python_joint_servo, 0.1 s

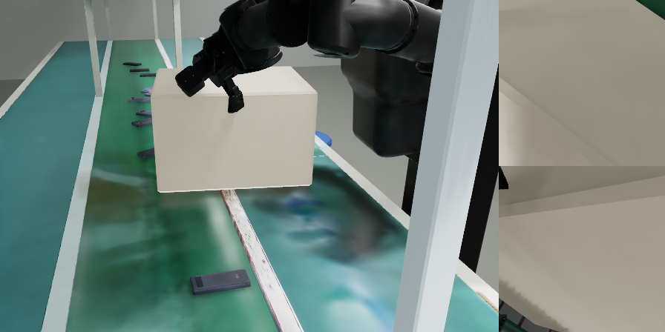R joints -61 -126 70 -111 46 -56 -21, 311 -396 294, 57 61 -55, 6 64 76, 108. L joints -110 30 -106 -114 -144 -6 34, 361 -158 266, -12 -72 -69, 51 -64 58, 108. Camera 562 998 566, -22 -90 -38, -97 24 0
right.servo_j([-1.070, -2.198, 1.218, -1.943, 0.797, -0.971, -0.366])
right.gripper.move(0.108)
left.servo_j([-1.926, 0.519, -1.858, -1.995, -2.511, -0.102, 0.587])
left.gripper.move(0.108)

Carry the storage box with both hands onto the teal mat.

right.servo_j([-1.096, -2.215, 1.224, -1.978, 0.781, -0.998, -0.425])
left.servo_j([-1.929, 0.508, -1.821, -2.028, -2.495, -0.104, 0.538])
